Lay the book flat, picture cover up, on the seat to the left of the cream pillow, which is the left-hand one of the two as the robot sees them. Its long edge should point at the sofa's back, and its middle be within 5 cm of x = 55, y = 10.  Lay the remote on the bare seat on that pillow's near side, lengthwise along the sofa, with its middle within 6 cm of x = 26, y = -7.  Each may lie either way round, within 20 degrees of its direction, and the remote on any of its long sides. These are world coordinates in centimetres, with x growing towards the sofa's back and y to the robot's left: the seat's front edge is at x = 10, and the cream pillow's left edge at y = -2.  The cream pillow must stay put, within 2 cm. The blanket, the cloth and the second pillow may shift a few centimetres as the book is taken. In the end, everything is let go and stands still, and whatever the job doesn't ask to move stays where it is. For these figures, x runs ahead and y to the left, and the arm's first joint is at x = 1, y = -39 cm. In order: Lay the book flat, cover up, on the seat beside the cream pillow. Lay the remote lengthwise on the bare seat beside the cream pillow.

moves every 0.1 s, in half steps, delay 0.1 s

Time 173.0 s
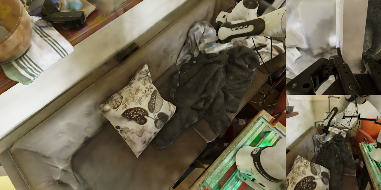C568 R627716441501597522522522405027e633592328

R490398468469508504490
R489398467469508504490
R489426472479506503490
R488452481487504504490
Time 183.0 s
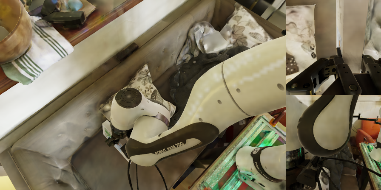C568 R473686271480596481430472434027e577553276

R410564460495510507490
R410572460495508507490
R413576463498508507490
R414580467498508507490
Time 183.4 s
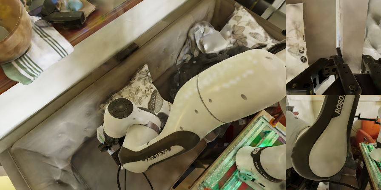C568 R464694266477595480428469438027e569561276

R415584469498508507490
R419580473497506508490
R419584473497506508490
R419586473497508508490
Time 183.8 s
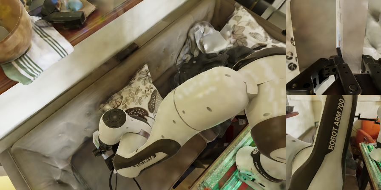C568 R457704262474594479426467441027e561570276

R421582474497508508490
R419584470497508508490
R419584470497508508490
R424580472497508508490
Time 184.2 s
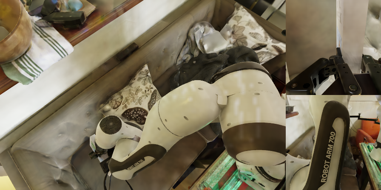C568 R448717258471593479425464445027e554582275

R435562478497506505490
R442554480497506505490
R446546484497506505490
R451542485497506505490
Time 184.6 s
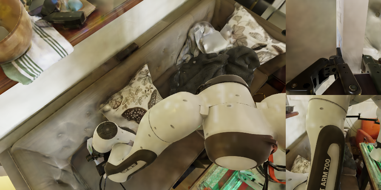C568 R443725256469593479424462447027e549591273

R455538486497506505490
R461534487498504504490
R464530487498504504490
R467528487498504504490
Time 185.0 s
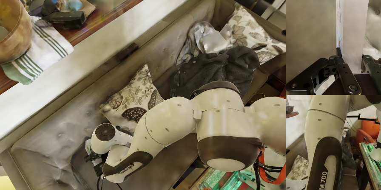C568 R440728255468592478424461448027e548596272

R470526487498504504490
R470526487498504504490
R471524489498506504490
R475518490498504504490
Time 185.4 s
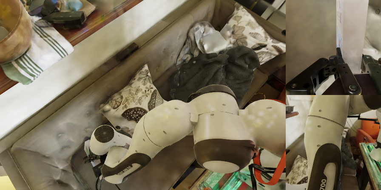C568 R438731254467592478424461449027e547600271

R479514492
R481510493
R483508493
R483508493
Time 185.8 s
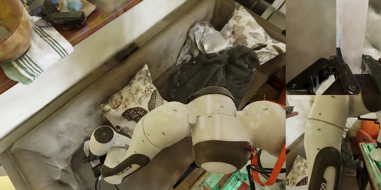C568 R437732254467592478423460449027e546601271

R486508494
R490508495
R495504497
hold
